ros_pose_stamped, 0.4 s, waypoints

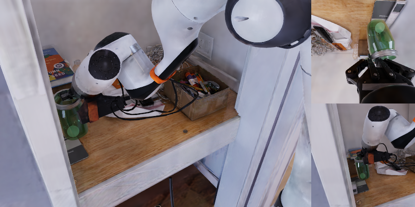R 664 270 233, 74 -2 -67, 3 100 0, 15. Camera -81 509 756, 64 -48 -60, -60 -80 0
pose: {position: {x: 0.6643, y: 0.2700, z: 0.2327}, orientation: {x: 0.011, y: 0.914, z: -0.007, w: 0.405}}
gripper: {position: 0.0150}

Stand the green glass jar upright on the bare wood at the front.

pose: {position: {x: 0.6853, y: 0.1276, z: 0.2754}, orientation: {x: -0.123, y: 0.922, z: -0.103, w: 0.351}}
gripper: {position: 0.0000}
